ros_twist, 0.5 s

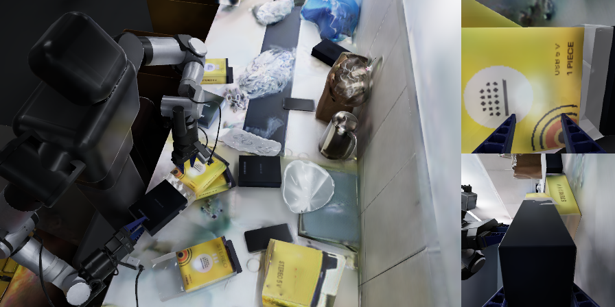R 114 -135 97, 53 85 -5, -2 -5 -100, 50. L 205 86 129, 5 -26 -97, -47 -86 20, 45. Camera 491 -474 1159, -11 54 -84, 98 21 0

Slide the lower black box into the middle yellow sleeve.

right_twist: {linear: {x: -0.005, y: 0.017, z: -0.003}, angular: {x: -0.02, y: 0.01, z: -0.03}}
right_gripper: {position: 0.007}
left_twist: {linear: {x: 0.000, y: 0.000, z: 0.000}, angular: {x: 0.00, y: 0.00, z: 0.00}}
left_gripper: {position: 0.045}
